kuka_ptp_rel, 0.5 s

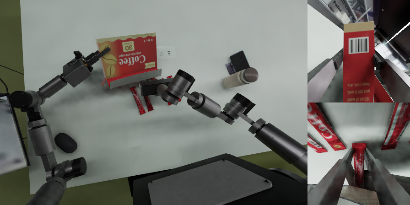R joints 141 -108 -137 -69 7 101 -127, 496 -27 16, 41 -4 -91, 6 100 -1, 22. L joints -102 -88 88 -87 -89 64 31, 621 160 167, 46 -89 3, -58 -28 77, 45. Torso joints 577. Base. Camera 342 104 723, 6 -15 -99, -22 -97 13

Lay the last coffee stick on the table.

R: PTP_REL {A1 -0.27, A2 -0.74, A3 2.03, A4 -0.66, A5 2.13, A6 4.06, A7 -0.48}
R: GRIP(0.0)
L: GRIP(38.7)
